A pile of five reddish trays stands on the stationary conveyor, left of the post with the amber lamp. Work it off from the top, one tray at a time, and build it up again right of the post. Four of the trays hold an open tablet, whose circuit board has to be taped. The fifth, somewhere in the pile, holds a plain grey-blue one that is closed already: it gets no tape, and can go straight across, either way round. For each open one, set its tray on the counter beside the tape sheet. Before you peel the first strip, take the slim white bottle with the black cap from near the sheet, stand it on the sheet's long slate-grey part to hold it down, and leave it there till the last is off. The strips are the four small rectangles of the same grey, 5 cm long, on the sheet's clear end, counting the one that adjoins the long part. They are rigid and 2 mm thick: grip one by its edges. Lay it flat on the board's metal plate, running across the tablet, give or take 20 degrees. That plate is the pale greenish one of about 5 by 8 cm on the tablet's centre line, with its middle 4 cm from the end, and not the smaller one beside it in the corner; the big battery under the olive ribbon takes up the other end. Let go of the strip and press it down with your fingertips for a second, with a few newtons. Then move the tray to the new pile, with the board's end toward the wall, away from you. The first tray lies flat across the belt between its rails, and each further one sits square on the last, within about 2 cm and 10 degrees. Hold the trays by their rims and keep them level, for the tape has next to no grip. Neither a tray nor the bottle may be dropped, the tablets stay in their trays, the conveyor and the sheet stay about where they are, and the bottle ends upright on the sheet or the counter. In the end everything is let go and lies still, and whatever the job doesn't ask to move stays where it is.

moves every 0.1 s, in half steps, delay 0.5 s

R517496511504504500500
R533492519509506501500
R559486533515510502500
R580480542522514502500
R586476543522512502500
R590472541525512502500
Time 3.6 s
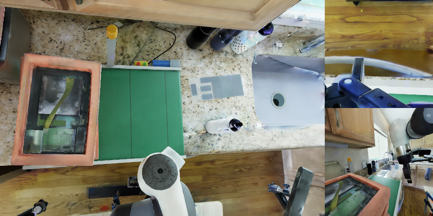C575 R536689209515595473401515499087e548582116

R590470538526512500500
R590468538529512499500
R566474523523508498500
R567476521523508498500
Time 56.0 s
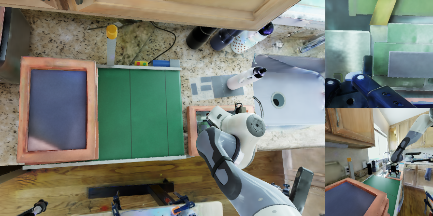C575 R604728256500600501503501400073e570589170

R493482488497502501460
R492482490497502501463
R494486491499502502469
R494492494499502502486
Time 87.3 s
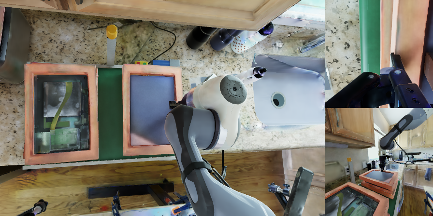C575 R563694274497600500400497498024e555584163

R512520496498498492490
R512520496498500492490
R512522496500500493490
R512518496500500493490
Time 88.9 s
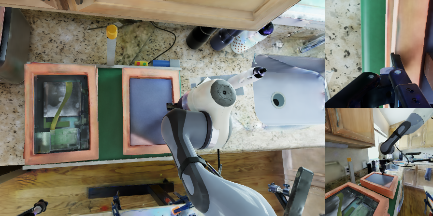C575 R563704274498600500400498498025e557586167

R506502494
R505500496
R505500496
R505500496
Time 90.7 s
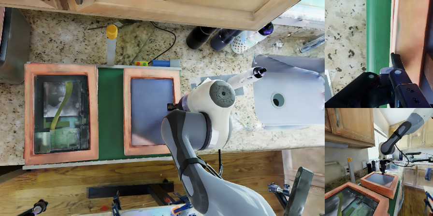C575 R565704274500600500400500497024e557586166

R486498503
R486498503
R486498503
R489498502
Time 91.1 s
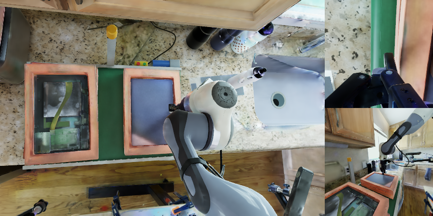C575 R566704273501600500400501497036e557586166

R493498503
R496480502
R498460503
R498420503
R496388502
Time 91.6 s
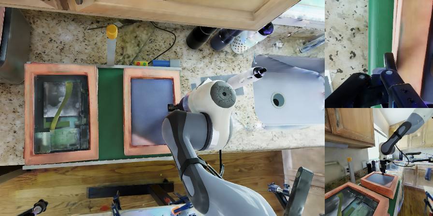C575 R565704273501600500400501496036e557586166

R470394502
R443412499
R430442498
R417474497501500503505
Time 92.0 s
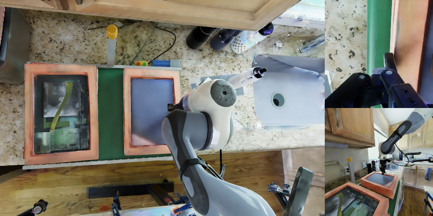C575 R565701273501600499400501496036e556585165

R413494499501500503505
R407504500501502503505
R435506501
R435506499
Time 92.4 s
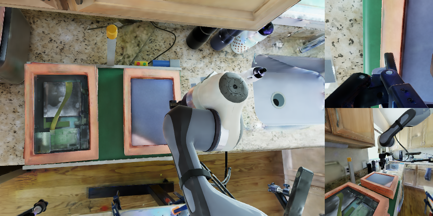C575 R561686273501600500400501497036e553583159

R432506499
R418506498501502503500
R436506500
R432506502501502503505
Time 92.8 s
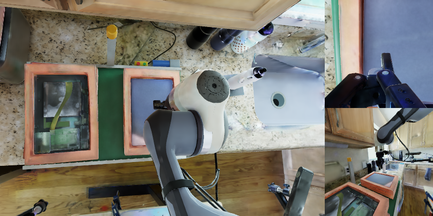C575 R547683273501600500400501495041e550582157

R430504503501502503505
R417504504501502503505
R435504506
R430504510
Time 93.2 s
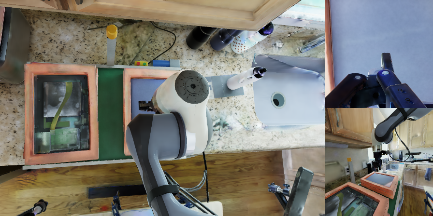C575 R536683272501600500400501495041e548582157

R428506513
R417506516
R434508517
R432510518499500502506
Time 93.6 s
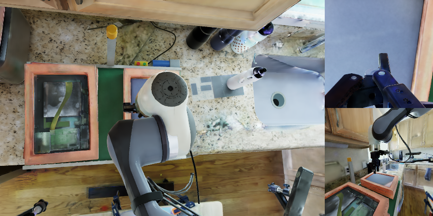C575 R526683270501600500400501495046e546582157

R429510519498500499506
R419510519498500499506
R435510520
R432514521
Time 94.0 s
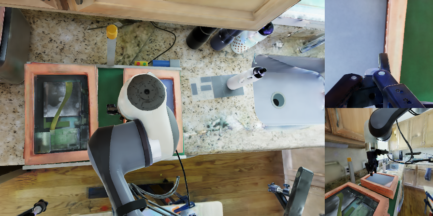C575 R513683269500600501400500495046e545582157

R429518521
R425520521
R435520520
R455534521
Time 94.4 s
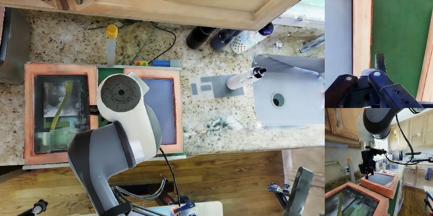C575 R503682268500600501400500494052e544583159

R475544524
R487550525
R487548527
R486542526
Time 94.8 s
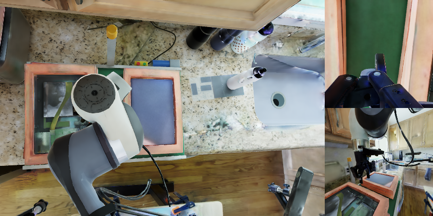C575 R491683267500600500400500494052e543585163

R486536526
R489532524
R492530523
R494532525
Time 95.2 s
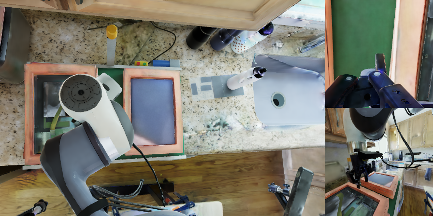C575 R487687267501600499400501494052e543586167

R495534523
R496532521
R496528521
R499522521
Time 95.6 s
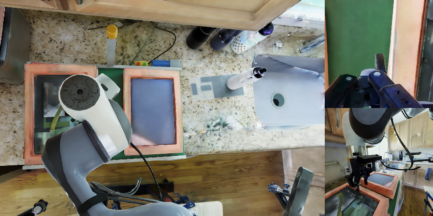C575 R486691267501600498400500494052e543587169

R499520521
R499518521
R499518521
R498516515
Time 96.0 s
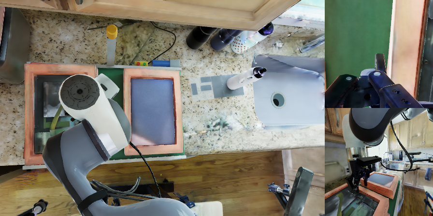C575 R486693268500600498400500494052e543588171

R498512511
R498506506
hold
R501496503
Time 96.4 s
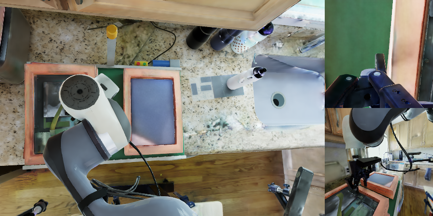C575 R486694268500600499400500494052e543588171

R500494500
R500494500
R500494500
R501496498
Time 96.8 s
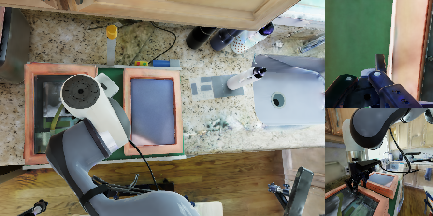C575 R485696270500600500400500495052e543589173

hold
R504498498
R504498498
R504498498
R502498497500498500460
R502498497500498500460
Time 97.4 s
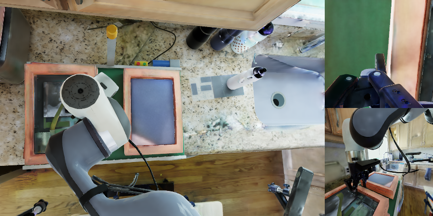C575 R485696270500600500400500495052e543589173

R502498497500498500460
R502498497500498500466
R498500496500498500475
R498500496500498500475
R498500496500498500475
R498500496
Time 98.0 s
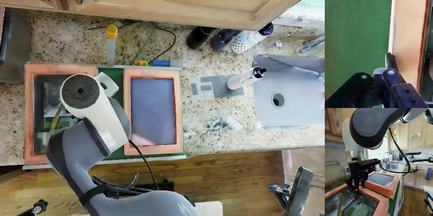C575 R485696270500600500400500495029e543589173

R498500496
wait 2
R498490496
R498482496
R499464497
R501444498
R502430501
R500422504
R496438507500504504490
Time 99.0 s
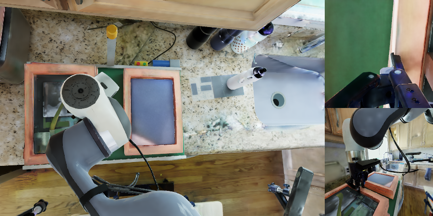C575 R486696270500600500400500494025e543589173

R493456507498504506490
R493474507498504506490
R492484509497504508490
R492484509497504508490
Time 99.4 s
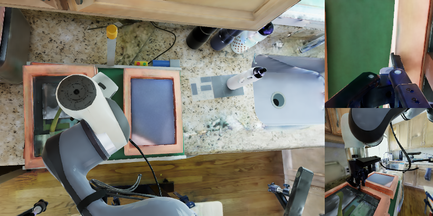C575 R486693269502600500400502492025e543588171

R492484509497504508490
R496486510498504506490
R499490509
R500496507
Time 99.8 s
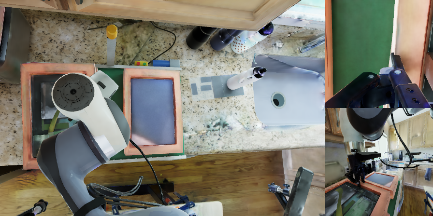C575 R486687269503600501400503492025e542587168

hold
hold
R496504500
R496504500
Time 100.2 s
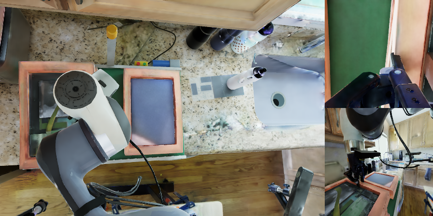C575 R485685269501600500400501494025e542587168

R497504501
hold
hold
hold
hold
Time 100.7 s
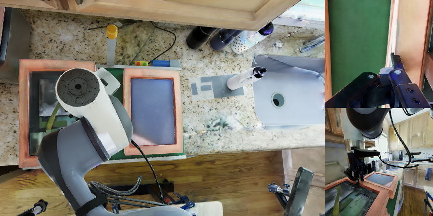C575 R486684270500600500400500494025e543587168

hold
hold
hold
hold
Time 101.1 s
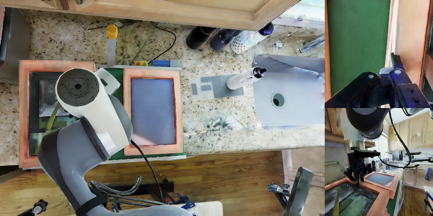C575 R485685270500600500400500494025e543587169

hold
R521498497500496500490
R541496495500494500490
R570492490500488500490
R593490484501486498490
R605486477502486497490
R612484474503482495490
R613484472503480495490
R612486474503478495490
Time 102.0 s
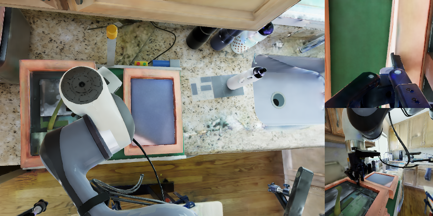C575 R486685270499600500400499493025e543587169

R587488475503484495490
R586492481503480495490
R588494485504474498490
R599494490504470498490
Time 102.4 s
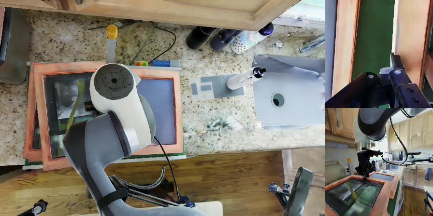C575 R500684271498600498401498484025e545585165

R580494490504478498490
R584494492504476498490
R584496492504472498490
R591496492503468499490
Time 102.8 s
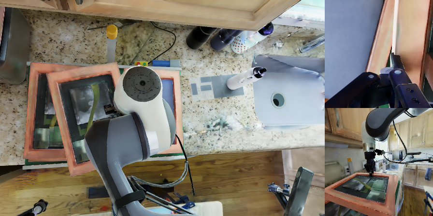C575 R513683271499600499404499473025e546583161

R601496494503468499490
R604496493503468499490
R604496493504466498490
R602496492504466498490
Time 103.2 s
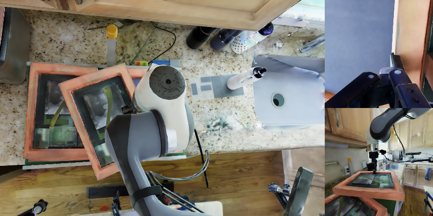C575 R525683272500600499409499459025e547583160

R601496491501466498490
R600498492501468498490
R574498492501476498490
R574498492501476498490
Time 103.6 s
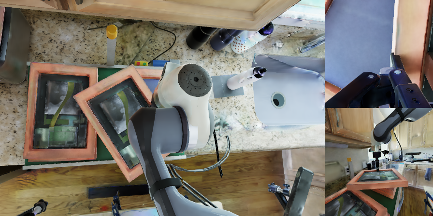C575 R539683274499600499417499444025e549583160

R578500497501474498490
R591500499501470498490
R575500501501478498490
R580504501501478498490
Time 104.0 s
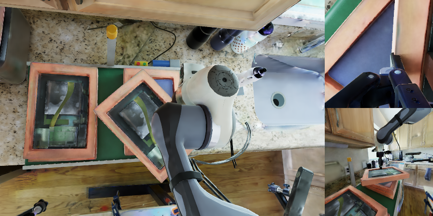C575 R554683275499600499428499431025e552583160

R583506503500474500490
R592506504498470499490
R576506503498476499490
R581506504499476497490
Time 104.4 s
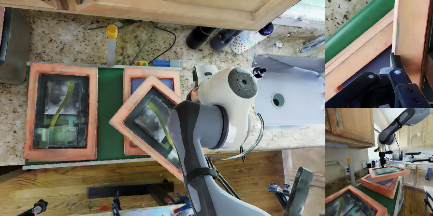C575 R565683274500600500438500422025e554583160

R583506501499474497490
R594504498498470496490
R579502496498476496490
R584504494498476496490
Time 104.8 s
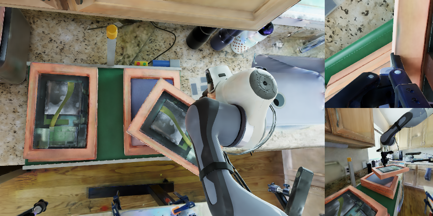C575 R575683275499600501447500415025e556583161

R587504494496472495490
R598504491496468495490
R579504491495476497490
R584506487493474496490
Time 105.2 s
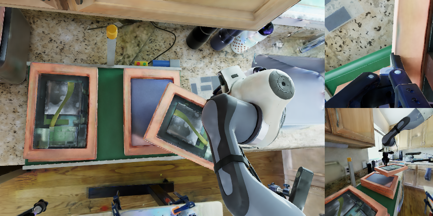C575 R586683276499600501459501409025e559584163

R587506487493472496490
R597504486494468494490
R581504485494476494490
R578522486494476494490
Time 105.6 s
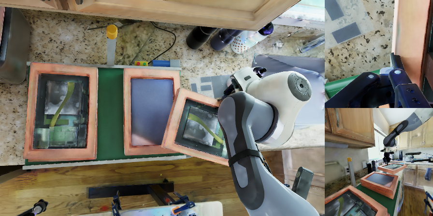C575 R600683277498600503473502404025e563586165

R575542486492476495490
R579556488492474495490
R565576494493480493490
R551590502495486492490
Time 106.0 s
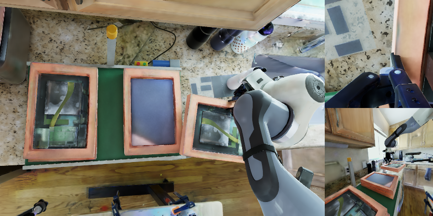C575 R610684277498600503485503401025e567587168

R535598505495490492490
R522574502495492492490
R517574499495494492490
R515574498496496491490
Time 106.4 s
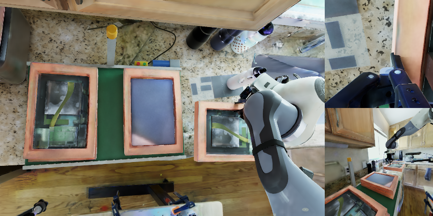C575 R621689276497600502497502400025e572590171

R513578499496496491490
R510568495495496490490
R506566490494496491490
R507556485494496491490
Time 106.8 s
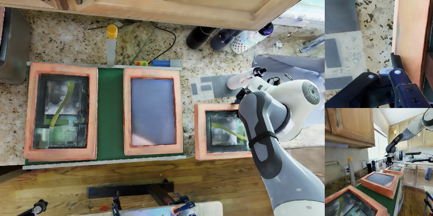C575 R625703277496600502501502400025e577595176

R509548487495498490490
R510540485495498490490
R508534484495498490490
R509528482495498490490
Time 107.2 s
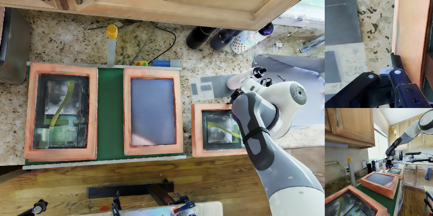C575 R625713279496600502502503400025e580599180

R509524482495498490490
R507522481495498490490
R507522481495498490490
R507524481495498490490
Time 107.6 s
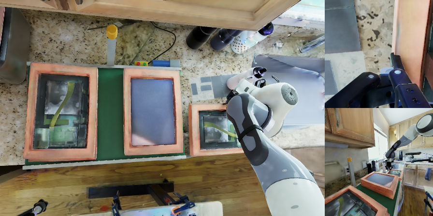C575 R625720280496600502502502400025e581601183

R507522481495500490490
R508522479495500490490
R508518479496500491490
R508516479496498491490
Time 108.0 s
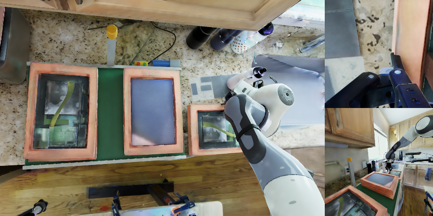C575 R625723280496600502502502400025e582603184

R508514479495498490490
R508512479494498491490
R507510478495498492490
R504506483496498495490
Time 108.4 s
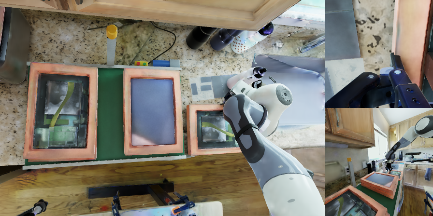C575 R625725280496600502502502400025e582603184

R501502487
R502498489
R502498489
R500498488
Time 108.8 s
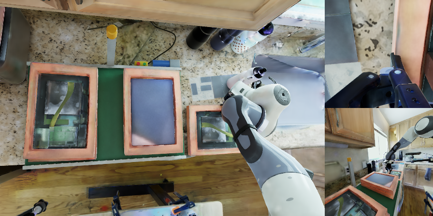C575 R626726279498600501502501400025e582603185

R499498490
R500498493
R498498496
hold
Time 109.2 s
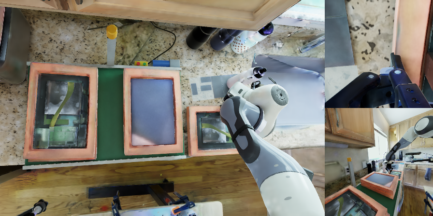C575 R626727279500600501503501400025e582603185

hold
hold
R497500501500502500514
R497500501500502500511
